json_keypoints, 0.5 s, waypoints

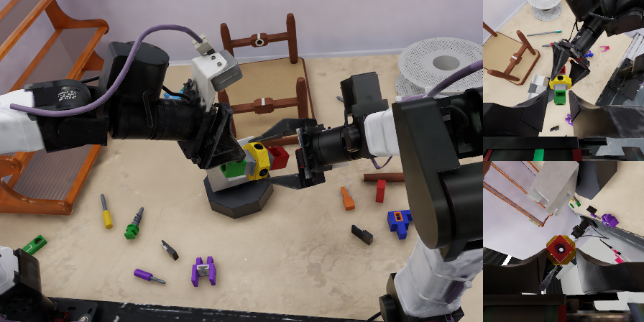R 237 -76 163, 10 92 -38, -74 -19 -65, 60. L 219 -39 224, 49 -69 -53, -82 -57 -2, 45. Camera -250 -196 701, 65 21 -73, 14 -98 -16
{"right": {"points": [225.4, -186.1, 208.5, 266.6, -68.2, 188.4, 207.7, -83.5, 136.7]}, "left": {"points": [161.0, 44.1, 288.3, 192.8, -57.2, 223.7, 246.0, -20.6, 224.8]}}

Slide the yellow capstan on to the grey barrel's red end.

{"right": {"points": [226.4, -183.5, 209.9, 263.0, -67.2, 184.5, 214.1, -80.2, 141.5]}, "left": {"points": [129.5, 107.5, 308.4, 140.0, -4.1, 254.7, 196.9, 25.5, 243.6]}}
